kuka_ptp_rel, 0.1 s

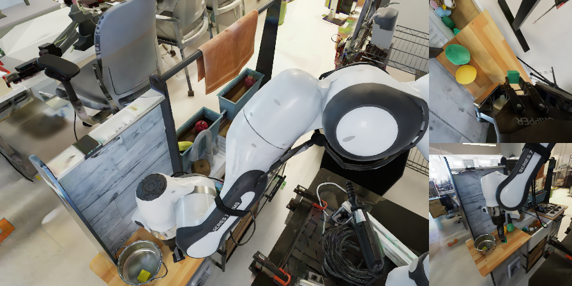R joints 2 53 22 -102 -33 144 -13, 561 248 90, -6 -4 -100, -85 53 3, 29. Camera 272 441 933, 41 -53 -74, -79 -61 0

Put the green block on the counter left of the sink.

PTP_REL {A1 0.19, A2 0.75, A3 -0.44, A4 0.16, A5 -0.33, A6 0.67, A7 0.19}
GRIP(0.0)
